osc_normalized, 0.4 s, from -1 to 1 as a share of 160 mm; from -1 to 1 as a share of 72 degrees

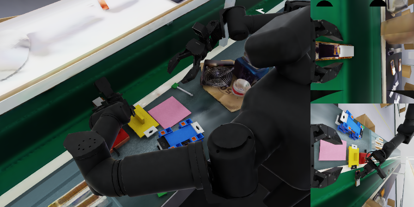R 422 -73 153, 1 83 -55, 100 -1 0, 75. L 614 187 14, 69 -2 -72, -3 -100 0, 72. Camera -56 497 862, 47 -44 -77, -69 -73 0

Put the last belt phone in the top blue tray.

[0.000, 0.000, 0.000, 0.000, 0.000, 0.000, -0.38, -0.003, -0.006, 0.004, -0.004, -0.002, 0.000, 0.28]
